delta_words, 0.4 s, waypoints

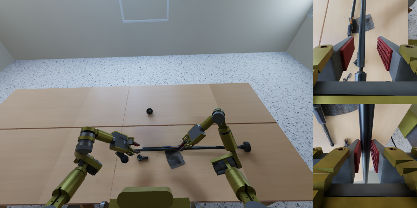R 140 954 518, -58 79 -20, 14 -15 -98, 15. L -145 856 466, 53 83 19, 10 16 -98, 37. Camera 1213, -2 71 70, 100 3 0

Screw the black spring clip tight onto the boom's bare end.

R left 94 down 56 near 5 tipaway 1 cw 2 tipright 3 close 15 L right 2 up 35 near 4 tipaway 0 open 1
